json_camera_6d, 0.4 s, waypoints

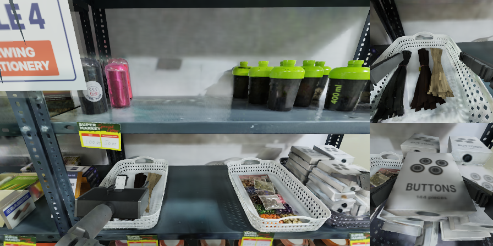R 578 181 572, -14 14 98, 99 -6 15, 86. L -180 210 555, 3 2 100, 100 1 -3, 91. Base. Camera 516, -1 -94 -33
{"right": {"position": [0.578, 0.181, 0.572], "rotation": [-0.082, -0.988, 0.130, 0.987, -0.062, 0.151], "gripper": 0.086}, "left": {"position": [-0.180, 0.210, 0.555], "rotation": [0.012, -1.000, 0.024, 0.999, 0.011, -0.034], "gripper": 0.091}, "base": [0.000, 0.000, 0.000]}

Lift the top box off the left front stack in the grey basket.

{"right": {"position": [0.567, 0.178, 0.565], "rotation": [-0.091, -0.987, 0.132, 0.980, -0.065, 0.189], "gripper": 0.046}, "left": {"position": [-0.179, 0.210, 0.555], "rotation": [0.011, -1.000, 0.024, 0.999, 0.011, -0.035], "gripper": 0.092}, "base": [0.000, 0.000, 0.000]}
